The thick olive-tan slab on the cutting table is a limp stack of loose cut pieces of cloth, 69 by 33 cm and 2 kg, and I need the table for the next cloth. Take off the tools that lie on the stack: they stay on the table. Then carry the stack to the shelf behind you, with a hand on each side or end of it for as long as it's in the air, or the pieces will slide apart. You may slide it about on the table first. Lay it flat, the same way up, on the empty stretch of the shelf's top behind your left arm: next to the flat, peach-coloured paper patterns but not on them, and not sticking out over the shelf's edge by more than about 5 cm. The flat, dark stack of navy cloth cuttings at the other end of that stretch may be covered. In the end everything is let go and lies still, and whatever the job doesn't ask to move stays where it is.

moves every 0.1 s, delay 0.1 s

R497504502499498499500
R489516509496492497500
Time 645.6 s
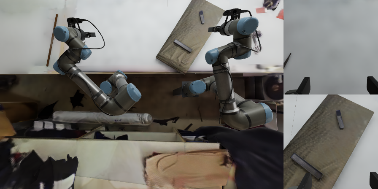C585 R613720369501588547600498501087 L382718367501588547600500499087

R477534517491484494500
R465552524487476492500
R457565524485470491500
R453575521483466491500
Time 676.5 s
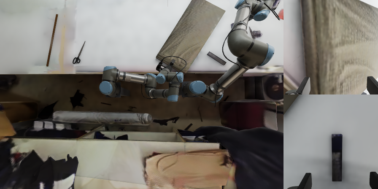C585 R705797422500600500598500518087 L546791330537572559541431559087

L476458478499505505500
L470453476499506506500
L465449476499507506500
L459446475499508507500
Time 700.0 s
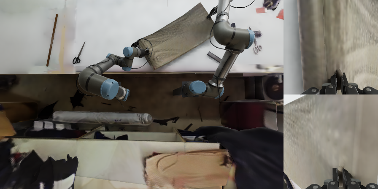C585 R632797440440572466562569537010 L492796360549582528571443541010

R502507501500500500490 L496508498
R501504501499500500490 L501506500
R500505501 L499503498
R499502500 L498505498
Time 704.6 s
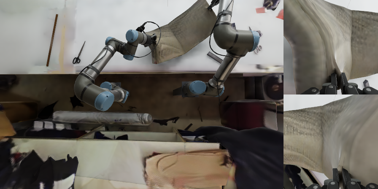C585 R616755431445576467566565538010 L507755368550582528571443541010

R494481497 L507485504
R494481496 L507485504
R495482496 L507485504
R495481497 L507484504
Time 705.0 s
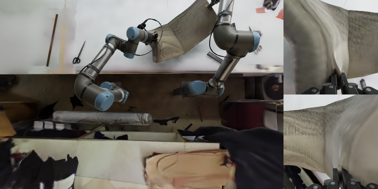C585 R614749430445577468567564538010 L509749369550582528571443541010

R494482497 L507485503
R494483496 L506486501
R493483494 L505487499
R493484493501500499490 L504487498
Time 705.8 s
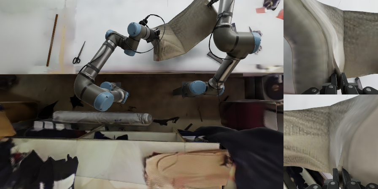C585 R608739426446578468567563539010 L512740370549582528571443541010

R493485493 L503486498
R492488491501499499490 L501489493
R492491489 L498492489500499500490
R491494487 L497494486
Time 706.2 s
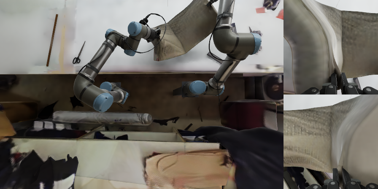C585 R606736423447578468567562539010 L513736368549582529571443542010

R492493487 L496496485
R491493487 L496496485501499500490
R491493487501499500490 L496496485
R491494487 L496495486500499500490
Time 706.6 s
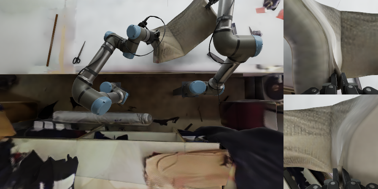C585 R602734418447578467568562540010 L512735363549582530570443542010

R493494489 L497495488
R494495490 L496497488500499501490
R494496491 L496499488
R495497491501499500490 L496500488
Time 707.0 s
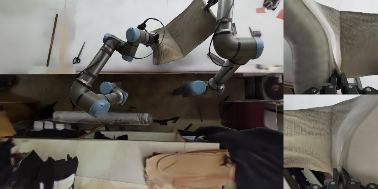C585 R600733414447578467567562541010 L510733359548583530570443543010

R496498492 L496500490500499500490
R496497493 L497500491
R496498494 L497499492
R496497494 L498500492
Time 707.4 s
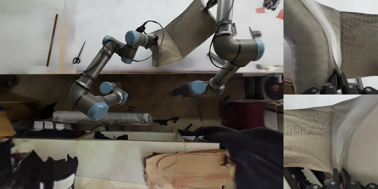C585 R598733411448579467567562541010 L509733355547583531570444544010

R497497495 L498500492
R497497495 L498500493
R498497497 L498499494501499500490
R498498497500499500490 L498499495
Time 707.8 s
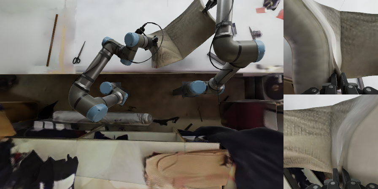C585 R597733409448579467567562541010 L508733353547583531570444544010

R498497497 L499499495
R498498496 L499499496
R499498497 L499500496
R499498498 L499500496
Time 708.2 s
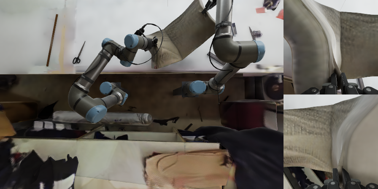C585 R596733408448578466566562542010 L507733351547583532570444544010

R499497498 L499499497
R499497498 L499500497
R499497498 L499500497
R499497498 L499500496
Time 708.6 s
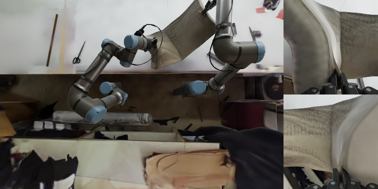C585 R595733407448578466566562542010 L507733350547583532570444544010

R499498499 L499499497
R499497498 L499499496
R499498499 L499500497
R498497498 L499500497
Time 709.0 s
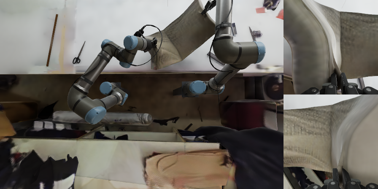C585 R595733406448578466566562542010 L506733349547582532570443544010

R499498499 L500500497
R499497498 L500499497
R500497499 L500500497
R500497500
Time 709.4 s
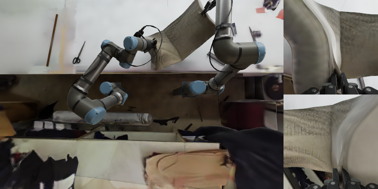C585 R594733405448578466566562542010 L506733349547582532570443544010

R500497500
R500498500
R500498500
hold
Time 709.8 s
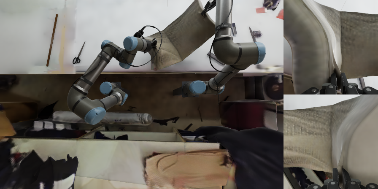C585 R594733405448579466566562542010 L506733348547583532570444544010

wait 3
R497499496500499500490 L498500495500499500490
R494500491 L496500489
R492500487 L494500485500498500490
R492501487500499500490 L493500485
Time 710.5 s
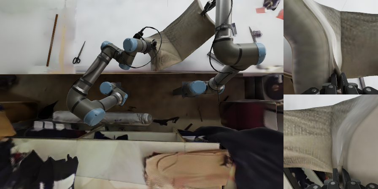C585 R593732404448579466566562543010 L505733346547582532569443545010

R492501487 L493500485
R492501487 L493500484500499501490
R492501487 L494500484
R492501488500499500490 L494501485
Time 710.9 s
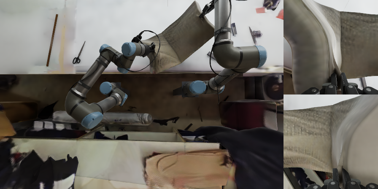C585 R590732399449579466566562543010 L503733340546582533569443546010

R492501487 L494501486500499500490
R492501487 L494501485
R492501487500499500490 L494500484500498501490
R492501487 L494500484
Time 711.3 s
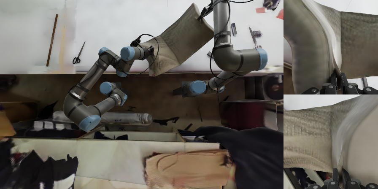C585 R588732394449579466565562544010 L501733335545582534568443546010

R492501487 L493501485
R492501486500499500490 L493501485500499501490
R492501487 L493501485
R493501487500498500490 L494501485500498501490
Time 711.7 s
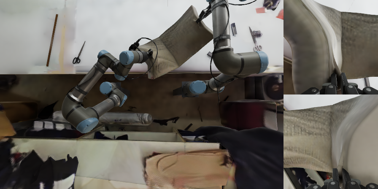C585 R585732390449579465565562545010 L499733329544583535568444547010

R493501488 L494501486
R492502487 L494501485
R492502487 L493500485500499501490
R492501487499499500490 L493501484
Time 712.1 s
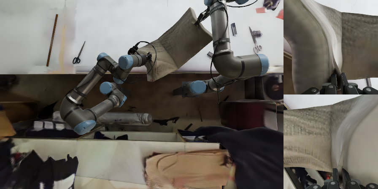C585 R582732385450579465564561546010 L496733324543583535568444548010

R492501487 L494501485500498501490
R492501486 L494501485
R492502486500499500490 L494500485
R492501487 L493500485500499501490
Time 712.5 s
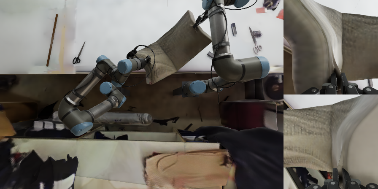C585 R579732380450579464564562546010 L494733318542583536567445549010

R492501487 L493501485
R492501487500499499490 L493501485500498501490
R492501487 L494501485
R492502487 L494501485
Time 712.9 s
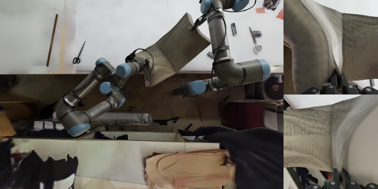C585 R576732376451579464563561547010 L492733313541584537567445550010

R493502487499499500490 L493501485500499501490
R492501487 L493501485
R492501487 L493501485500498502490
R492501486500499500490 L494501485
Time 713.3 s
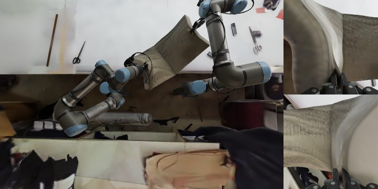C585 R574732372451579463563561548010 L490733308540584538567445551010

R492502487 L494501485
R492501487 L494499486
R492501487 L493501485500499501490
R492501487500499500490 L493501485
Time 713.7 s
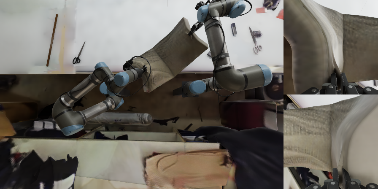C585 R570732367451579463562561548010 L488733302538584538566446552010

R492502486 L493501485
R492502486500498499490 L493500486500499501490
R492501486 L493501485
R492501487 L493500485500498502490
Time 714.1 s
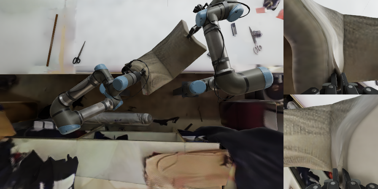C585 R568732362452579462562561549010 L485733297537584539566447552010

R493502487 L493499486
R492502487 L493500486
R492501487 L493500486
R491501487499499500490 L493501485
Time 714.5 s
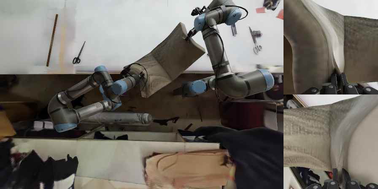C585 R565732357453579462562561550010 L483733291536585539566448554009

R492501487 L493501485500499501490
R492502486 L493501485
R492502486500499499490 L492500485
R492501487 L493499486500499501490
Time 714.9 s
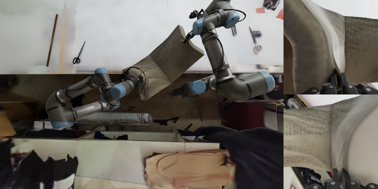C585 R562732352453579461562561550010 L480734285535585539566448554009

R492501487 L493499486
R492502486 L493499486
R491502486 L492500486
R492501486500499500490 L492499486
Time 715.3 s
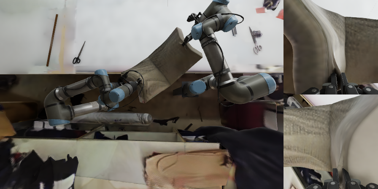C585 R559732347454580461562560551010 L477734280534585540566449555009

R492501487 L492499486500499501490
R492501486 L492500485
R491502486 L493499485
R492502486499499499490 L493500486
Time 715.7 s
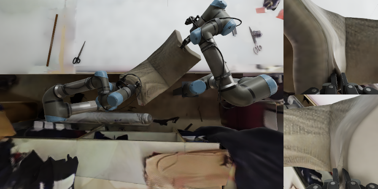C585 R556732342454580461561560551010 L475734275533586540566449555009

R491502487 L493499487
R492501487 L492499487499500501490
R492501486 L492499486
R492501486 L492499486
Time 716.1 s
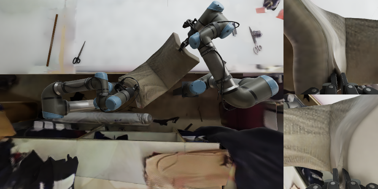C585 R553732337455580460561560551010 L472734270532586539566450556009

R491502486 L492500486
R491502486500499499490 L491499486
R491502486 L491499486
R492501486 L492499486
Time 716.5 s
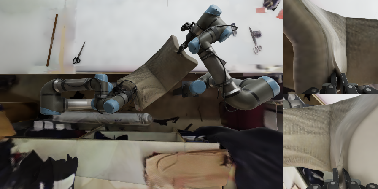C585 R549732332455580460561560552010 L469734264532586539566450556009

R492502486 L492499487
R492501486 L492499487
R491502486 L491499487
R491501486 L491500486499500500490
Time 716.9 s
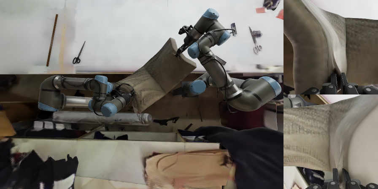C585 R547732327456580460561560552010 L466734259532586539566450556009

R491502486500500499490 L491500486
R492501486 L492499487
R492502486 L492499487
R492502487500499499490 L492499487
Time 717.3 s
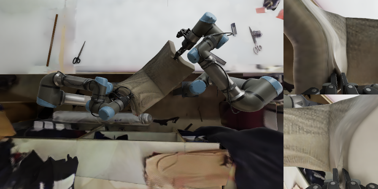C585 R544732323456580460562559552010 L463734255532587538566451556009

R491502487 L491500487
R491501486 L491499487499501500490
R492502486 L491500487
R492502486 L491499487
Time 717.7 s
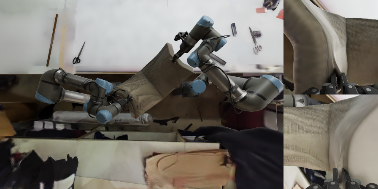C585 R541732318457581460561559552010 L460734250532587538566451556009

R492502486499500499490 L491500487
R491501486 L491499487
R492501486 L491500487500501500490
R492502487 L491499487
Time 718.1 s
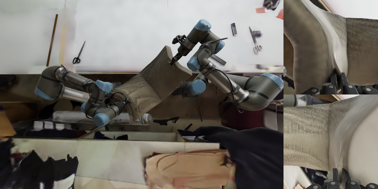C585 R537732312458581459562559552010 L456734244533587537567451556009

R492502486 L491500488
R491502486500501499490 L491499488500501499490
R491501486 L491500488
R492502486 L491499487
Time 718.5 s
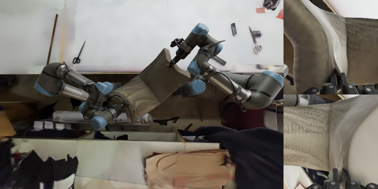C585 R535732307458581459562559552010 L453734240534587536567451556009

R492502487 L491500487
R492502486 L491499488
R491502486 L491500488500501500490
R492502486500500499490 L491499488
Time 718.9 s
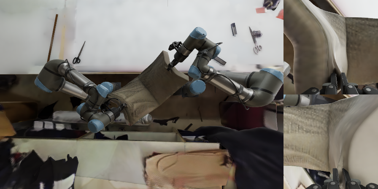C585 R531732302458581459563559551010 L449734235535587536567451555009

R492502487 L491500488500501499490
R492501487 L491499488
R492502486500501499490 L491500488500501499490
R492502486 L491499488
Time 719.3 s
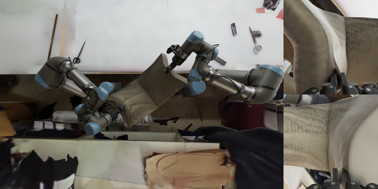C585 R528732297458581459563558551010 L446734231536587535567450555009

R492502486 L491500488500502499490
R491502486 L490499488
R491502486 L490500488
R492502487500501499490 L491499488
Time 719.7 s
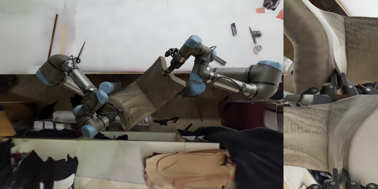C585 R525732291458581460564558551010 L442734226537586534568450554009

R492502486 L491500488500501500490
R492502486 L491499488
R492502486 L490500489501502499490
R492501486 L491499488
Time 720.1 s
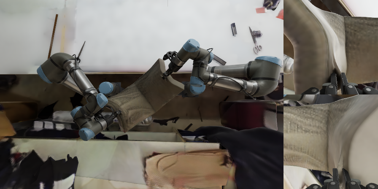C585 R523733286458582460565558550010 L439734222538586533568450553009

R492502486500501499490 L491500489
R492502486 L491499488500501499490
R492502486 L490500489
R492501486500501500490 L491499488
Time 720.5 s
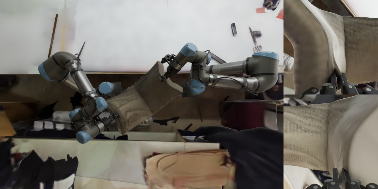C585 R520733281459582460566557549010 L435734218540586533568448552009

R492501486 L491500489501501500490
R492502486 L491500489501502499490
R492502486501501500490 L490500489
R492502486 L490499488
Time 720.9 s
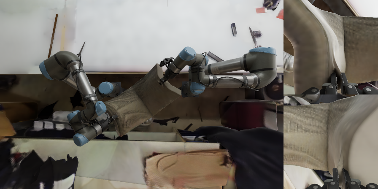C585 R517733276458582460566557549010 L432734214541585533569448550009

R492502486 L490499488500501499490
R492502486500501500490 L490500488
R491502485 L491500489500502499490
R492502486500502499490 L491499489
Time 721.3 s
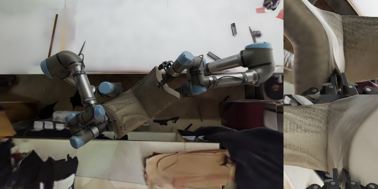C585 R514733271457582461566557548010 L428734209542585532569447550009

R492502486 L491499489
R492502486 L491499489501501499490
R491502486500501500490 L490500489
R491502486 L490500490501502499490
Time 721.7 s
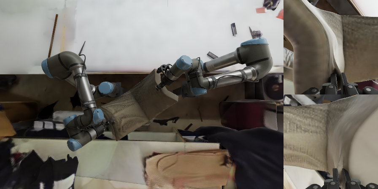C585 R512733266457582462567557547010 L425734206543584532569446549009

R492502486500502500490 L490500489
R492502485 L491500489501502499490
R492502485501502500490 L491499489
R492502486 L491500490
